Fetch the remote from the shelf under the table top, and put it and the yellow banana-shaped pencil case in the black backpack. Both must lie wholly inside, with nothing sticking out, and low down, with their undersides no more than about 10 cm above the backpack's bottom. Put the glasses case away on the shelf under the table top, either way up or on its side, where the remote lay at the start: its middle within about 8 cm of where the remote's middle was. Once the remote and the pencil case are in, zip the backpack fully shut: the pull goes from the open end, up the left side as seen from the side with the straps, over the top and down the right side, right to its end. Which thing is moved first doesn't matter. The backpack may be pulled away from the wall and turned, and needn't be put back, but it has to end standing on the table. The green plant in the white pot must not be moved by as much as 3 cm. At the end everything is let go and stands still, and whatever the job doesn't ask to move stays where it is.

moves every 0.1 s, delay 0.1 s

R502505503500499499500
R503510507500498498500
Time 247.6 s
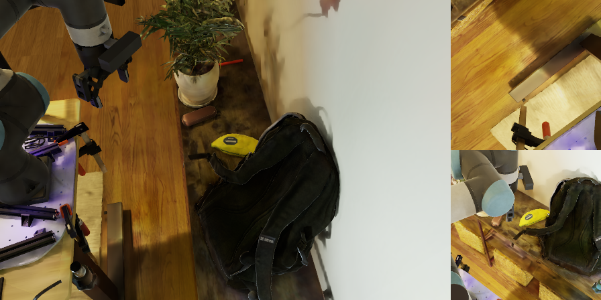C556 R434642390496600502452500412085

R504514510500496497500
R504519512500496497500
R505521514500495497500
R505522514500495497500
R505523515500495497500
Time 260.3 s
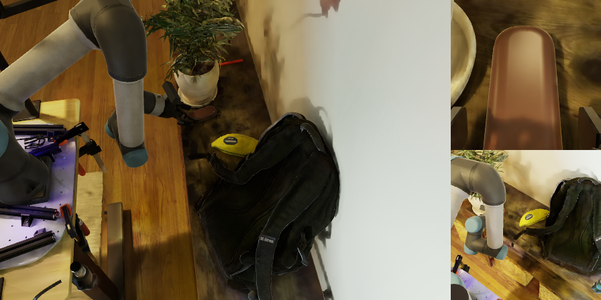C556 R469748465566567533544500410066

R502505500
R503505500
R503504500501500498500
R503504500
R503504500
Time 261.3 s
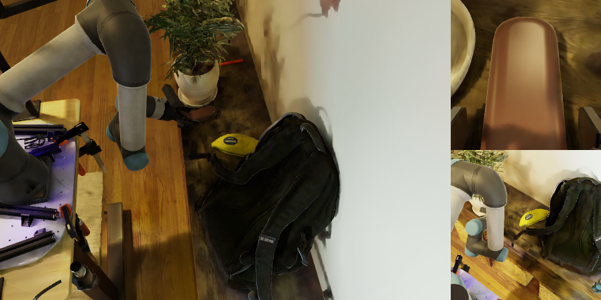C556 R469751465568565534545500411066

R502504500501500499500
R503503500
R503502500
R503501500
R503500500
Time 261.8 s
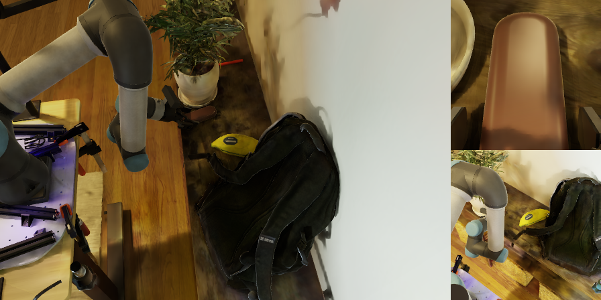C556 R469752465568565534545500411066

R502500499
R502500499
hold
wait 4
R500500501500500500460
R500500501500500500460
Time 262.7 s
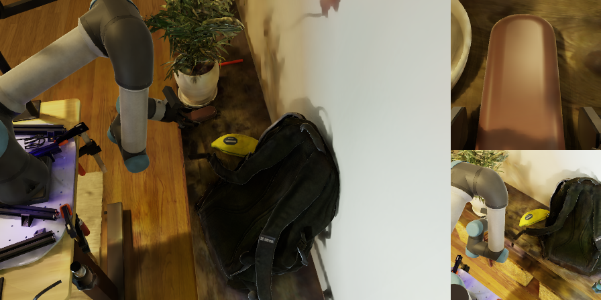C556 R469753465568565534545500411066

R500500501500500500460
hold
R499500500500500500460
R499500500500500500460
R499500500500500500460
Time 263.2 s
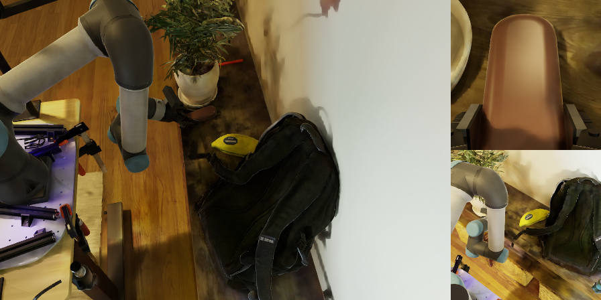C556 R470753465568564534545500411046

R500500500500500500460
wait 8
R500498498499501500490
R501493494497501502490
R502484487494502504490
R502474478490503507490
R499464467486504510490
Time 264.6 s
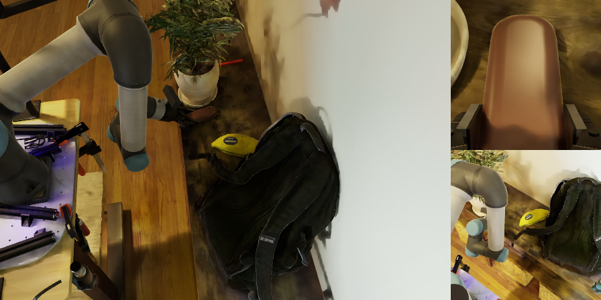C556 R470751464568566532544499410046

R493456456483504513490
R484449446480505515490
R472446437478504517490
R459445430477504519490
R446447425476503520490
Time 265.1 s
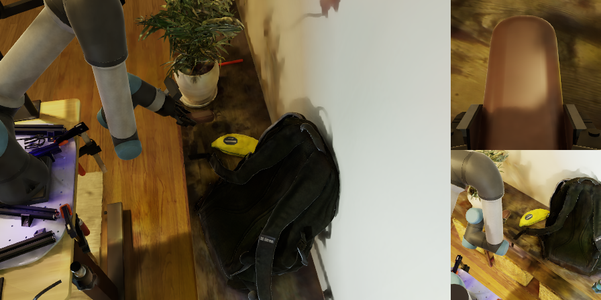C556 R467739451559579517541489409046

R435451423476503520490
R428457424478502520490
R425463428480501519490
R428470436482501517490
R437478447486500514490
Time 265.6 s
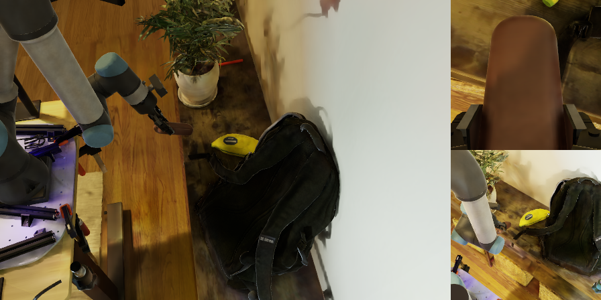C556 R447724427539592493542475413046

R451485461489500510490
R467490475493500507490
R481494485496500504490
R490497492
R495498496
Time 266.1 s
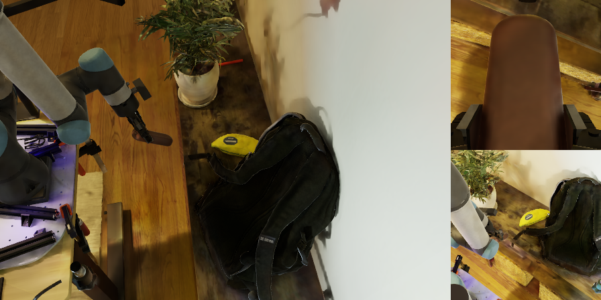C556 R435720418531594485545471415046

R497499498
R498499499
hold
hold
hold
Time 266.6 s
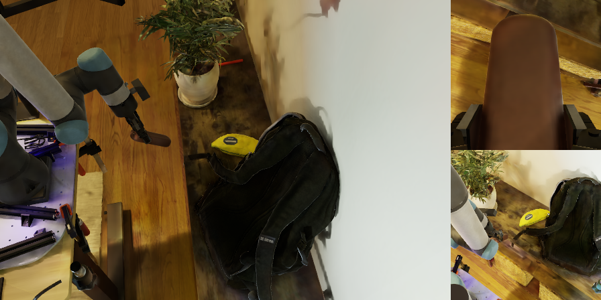C556 R434720417531594484545471415046

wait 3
R501504500
R503513502501500503490
R506529503503500507490
R509548506505500512490
R510567507508500516490
R509586508510500520490
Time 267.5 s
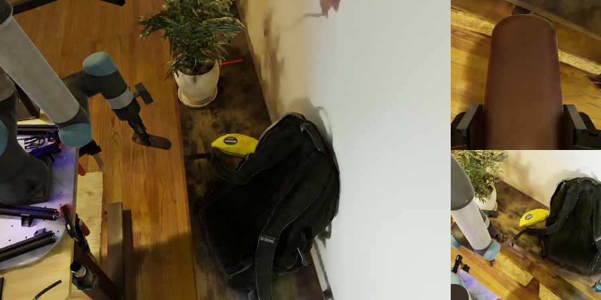C556 R435726418526596486546475415046

R505602508513501523490
R498615508516501525490
R490623507518503526490
R480627507520504526490
R471625508521505525490
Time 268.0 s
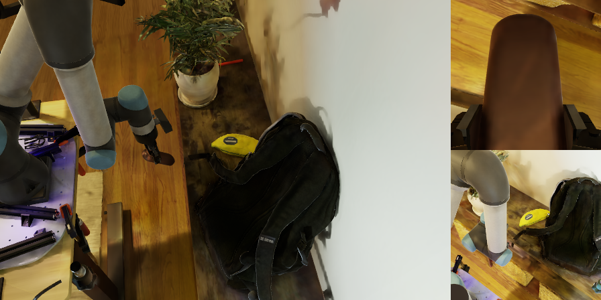C556 R436756420502600499549498413046

R463619508521506523490
R458608509520506520490
R457594510518506517490
R460576509515506513490
R469555508512505509490
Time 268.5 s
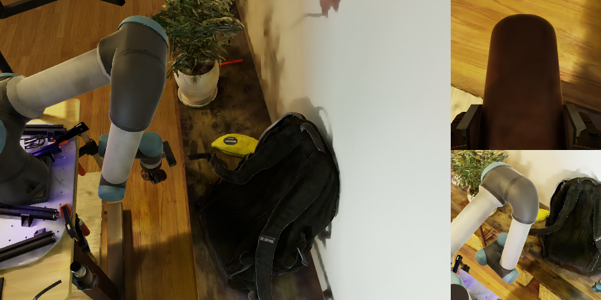C556 R424792422478595522540529413046

R479536505508503506490
R488521504505502503490
R494511502503501502490
R498506501
R499504501
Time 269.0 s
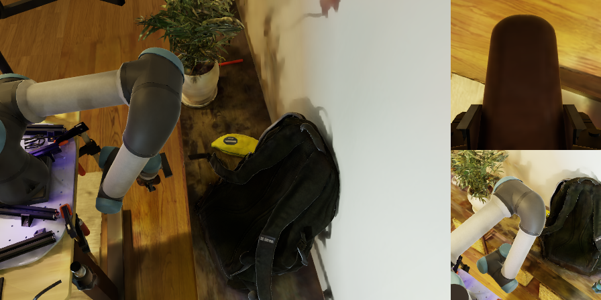C556 R419800423474592528536536414046

R500503501
R500502501
hold
hold
R503501499499500499490
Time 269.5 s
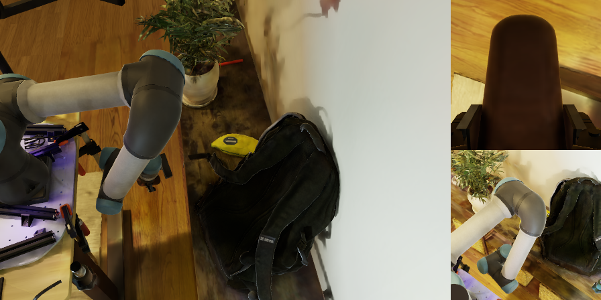C556 R419801424474592529536537414046

R511505497499501496490
R524511494499502492490
R539517490499503486490
R555523485499504480490
R568527479498505475490
R578530473497506470490
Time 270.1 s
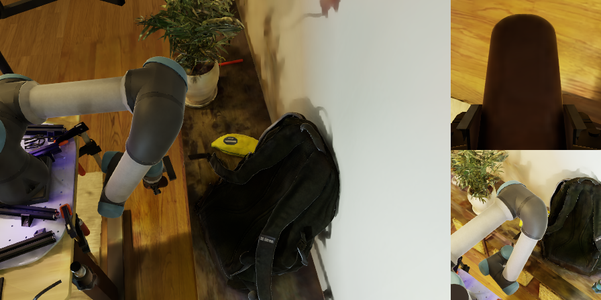C556 R429806421487595529538532413046

R585529467496507466490
R588526461495508463490
R587522455493509460490
R583516451492510458490
R575509448491510458490
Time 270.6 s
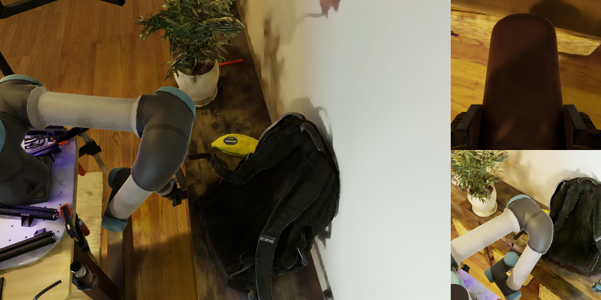C556 R455815411524594524539513409046

R565502446490511458490
R553495446490510458490
R541490448489510460490
R529485451489510462490
R519482456489509465490
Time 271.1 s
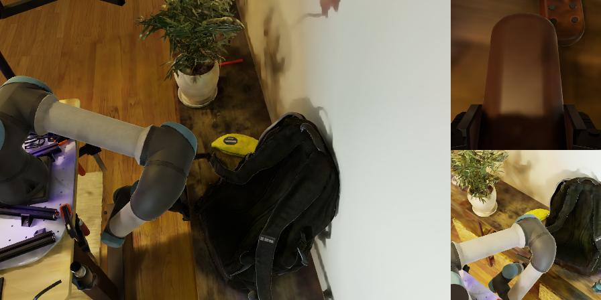C556 R473815395564576511530489405046

R510481462490509469490
R504482468491507473490
R500484475492506478490
R498488482494505484490
R498491488496503490490
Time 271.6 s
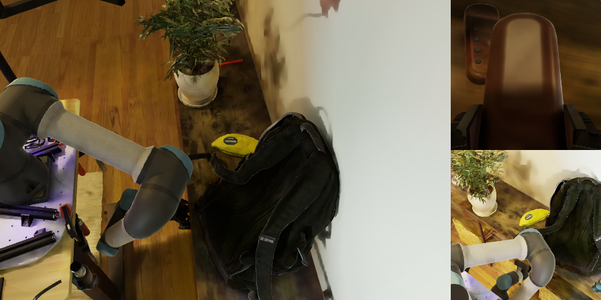C556 R475810385583555499517473405046

R499494493497502494490
R499496496499501497490
R500498498
R500498499
hold
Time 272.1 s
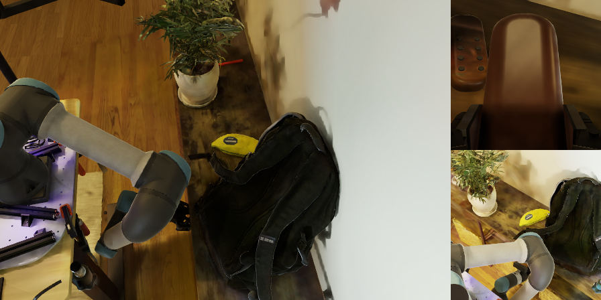C556 R475809384586551497514471405046

hold
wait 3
R503502500
R511509500502498502490
R522518500504497504490
R536528500506495507490
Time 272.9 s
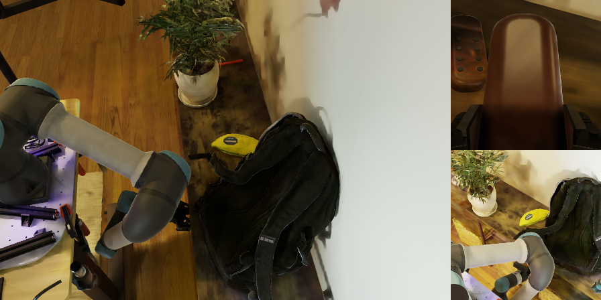C556 R475810384586551497514471405046

R549536499509493509490
R560540497511491510490
R567540496513490511490
R570537495514490511490
R569531494515491510490
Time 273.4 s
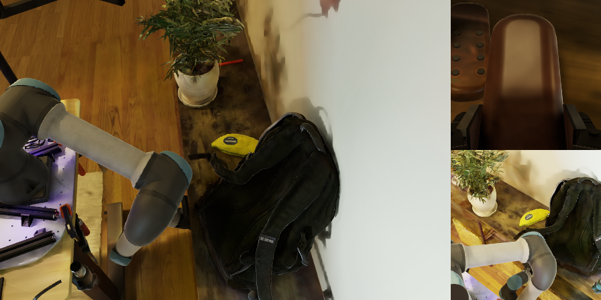C556 R491822383579560510524484404046

R563524493514492509490
R555517493512493508490
R542511494509495506490
R529506495506496504490
R518502497504498502490
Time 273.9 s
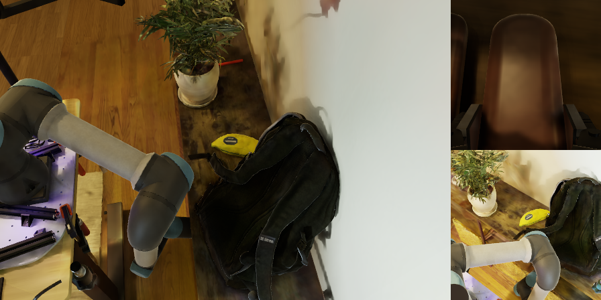C556 R506828382573564523532498405046

R511500498
R506499498
R504498499
R503498499
R503498499
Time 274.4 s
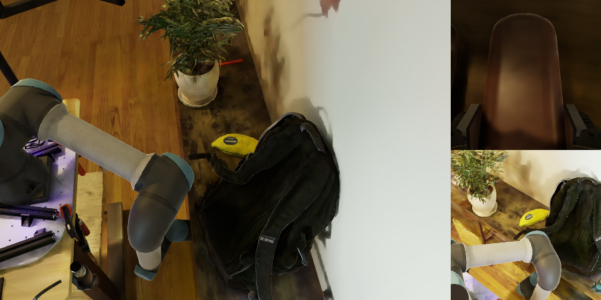C556 R509829381572565526533501406046

R503498499
R502499499
hold
hold
hold
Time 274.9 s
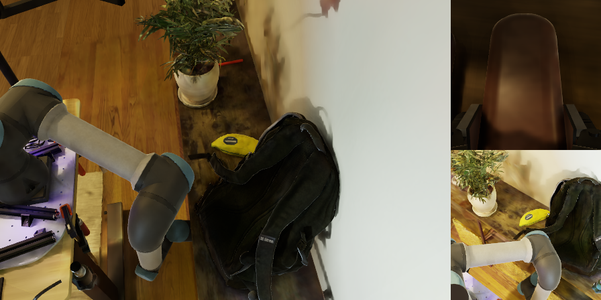C556 R510828381572564526533501406046

hold
R499500501499500500514
R499500501500500500509
R499500500500500500509
R499500501500500500509
R499500501500500500507
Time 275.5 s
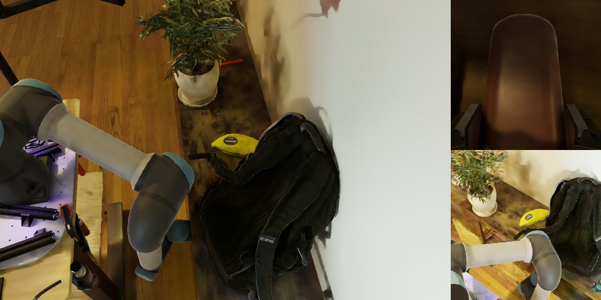C556 R510828381572564526533501406056

hold
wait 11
R499495501
R497489502
R496483503500499499500
R496479504
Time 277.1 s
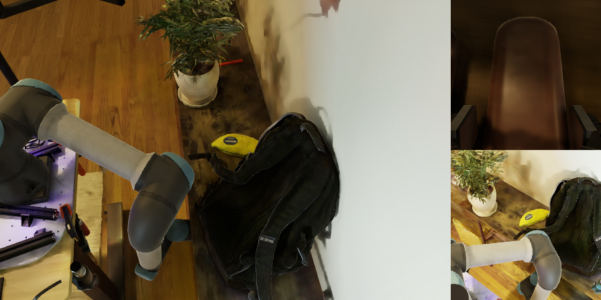C556 R509828381572565526533501406055

R496477504500499498500
R497480504
R497484508
R497489513
R497492517
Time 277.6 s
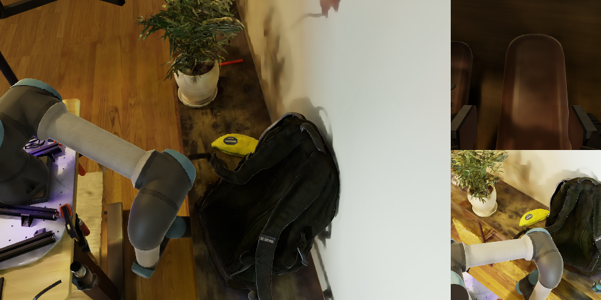C556 R507822383573564526533501406055

R496494519
R496495519
R497496518
R497496516500499499500
R498496515
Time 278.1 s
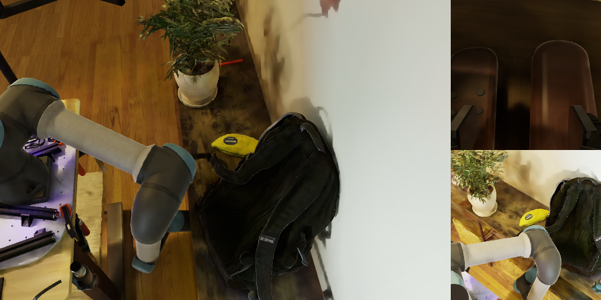C556 R506821389573563526534500406055

R498497513
R498497512
R498498511
R498498511
R498499510
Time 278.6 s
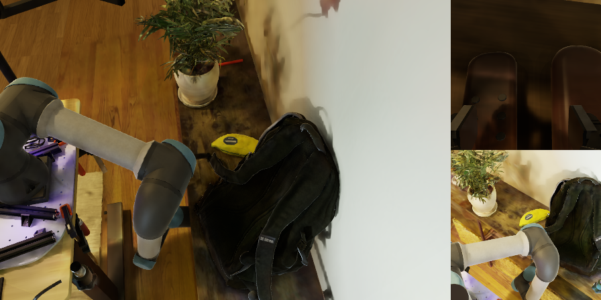C556 R505820392573563527534500406055

R498499509
R498499508
R498499507
R498499506
R498499506500499500500
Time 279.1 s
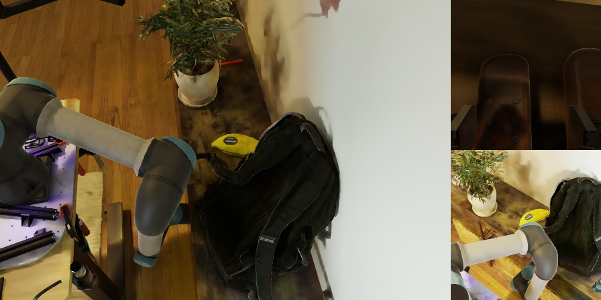C556 R505820395573563527534500406055

R498499505
R499499505
R499499505
R499499505
R499499504
